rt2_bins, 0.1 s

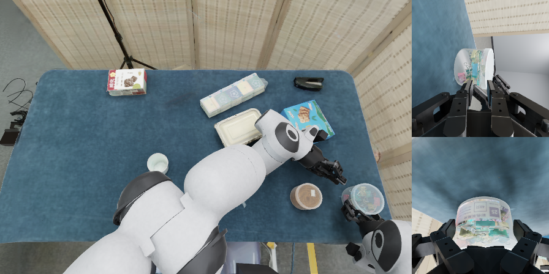R 311 -543 44, 62 -25 -74, 37 93 0, 81. L 397 -459 81, -51 -81 -29, -16 -25 96, 22. Camera 244 -36 821, 35 2 -94, 6 -100 0

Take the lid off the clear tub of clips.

0 128 128 126 128 128 128 27 126 124 127 128 128 128 190
